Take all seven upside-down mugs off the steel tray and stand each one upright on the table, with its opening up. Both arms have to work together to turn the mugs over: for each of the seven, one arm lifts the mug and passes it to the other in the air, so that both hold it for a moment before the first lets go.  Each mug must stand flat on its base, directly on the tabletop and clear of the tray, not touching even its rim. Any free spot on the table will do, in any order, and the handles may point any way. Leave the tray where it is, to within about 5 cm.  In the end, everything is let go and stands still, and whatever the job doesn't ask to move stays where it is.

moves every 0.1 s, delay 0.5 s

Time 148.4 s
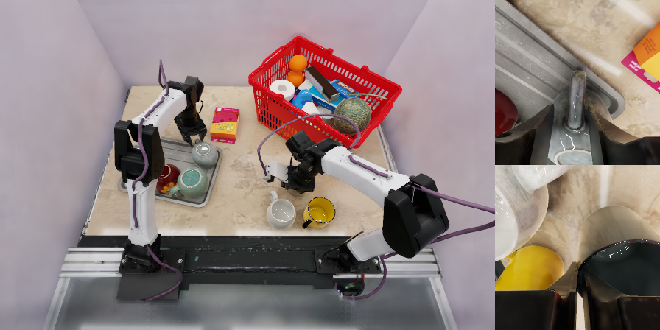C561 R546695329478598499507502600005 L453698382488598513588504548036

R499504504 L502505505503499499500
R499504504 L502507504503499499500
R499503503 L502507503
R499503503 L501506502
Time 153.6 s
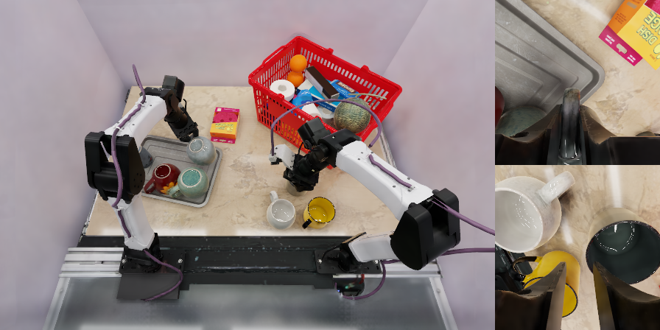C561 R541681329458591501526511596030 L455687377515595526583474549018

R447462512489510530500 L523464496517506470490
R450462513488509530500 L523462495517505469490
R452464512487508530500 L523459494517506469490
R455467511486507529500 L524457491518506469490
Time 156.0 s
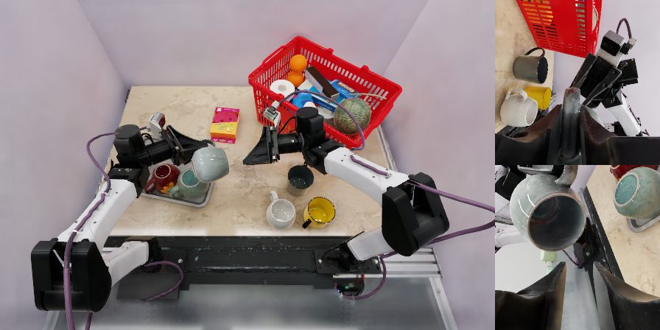C561 R501653337402518501517589543030 L473650347582519553517402508018

R496498500501498503500 L504489496504506496490
R496498500501497503500 L504490497504505496490
R496499500501497503500 L504490497504505496490
R496499500501497503500 L503491497504505496490
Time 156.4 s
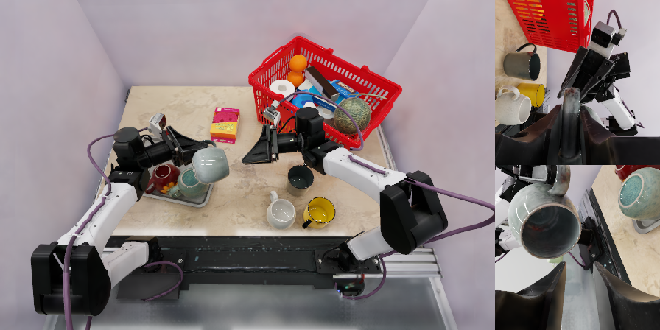C561 R500652337401516501515591539030 L474648346584515552513401506018

R497499500501498502500 L503492498504505497490
R498498500 L502495499503504498490
R499497500 L501498502
L500500503
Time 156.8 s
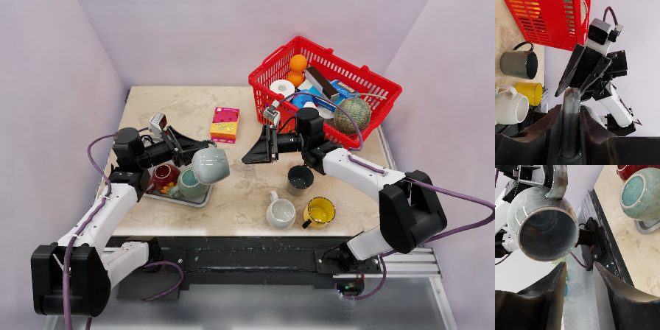C561 R500652337401515501514591538030 L474647345585513551512401506018

L499500503
L499500502
L499500502
L499500502
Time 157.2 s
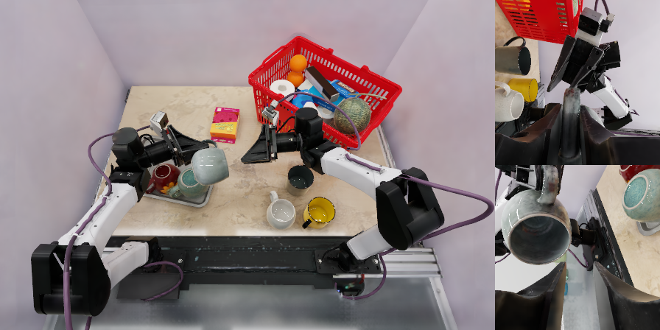C561 R500652338401513499512592538030 L475645344588509547509400502018

L499500502
L499500502
L499500502
hold
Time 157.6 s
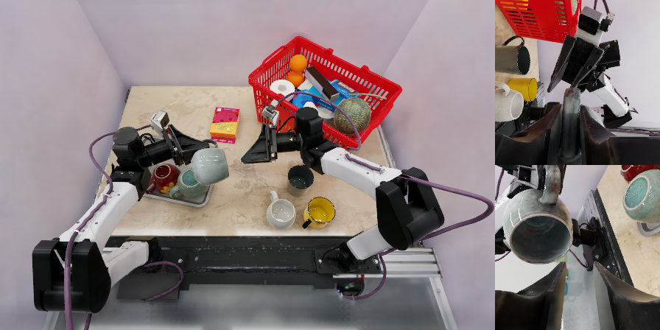C561 R500652338401513499512591539030 L476645344588509547509400502018

L499500502
L499500502
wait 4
R494499499500501500516
R487498497501501501516
R478498494501502501512
R471497493501502502500
R478496497502503502500
R479497501502504502500
R481497504503504502500
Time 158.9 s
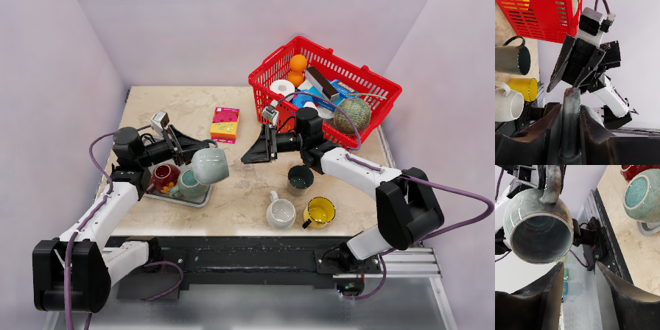C561 R499652337401513499512592538040 L476645344588509547509400502018

R479498504503504502500
R484498503503502502500
R487497503503503502500
R489495504504503502500
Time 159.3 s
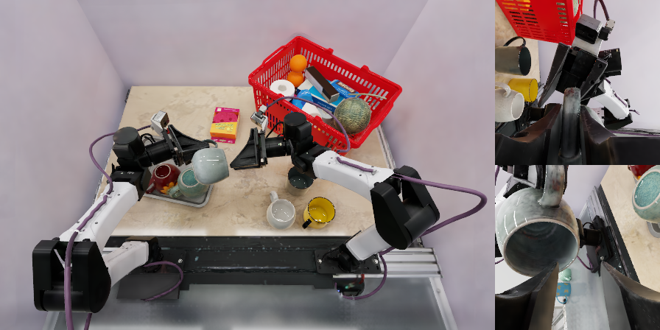C561 R492653333401514497512592537046 L476645344588509547509400502018

R488495503504502503500
R487495502504502503500
R488497503503502502500
R489496503503502502500
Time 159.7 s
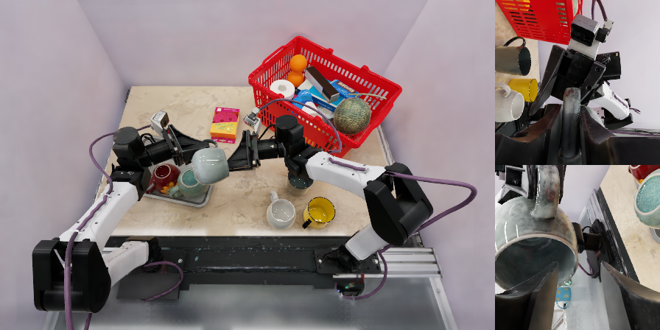C561 R487654333401514498513592536046 L476645344588509547509400502018

R490495503503502503500
R493495503503502503500
R495495503503502502500
R497494503503501502500
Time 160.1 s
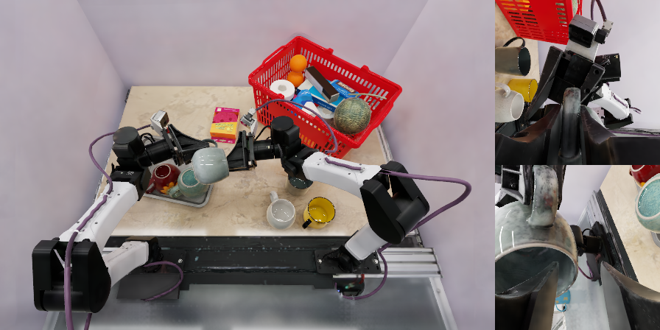C561 R484655332401514499513592537046 L476645344588509547509400502018

R497494503503501502500
R498495502503501502500
R498496502502501502500
R498497502
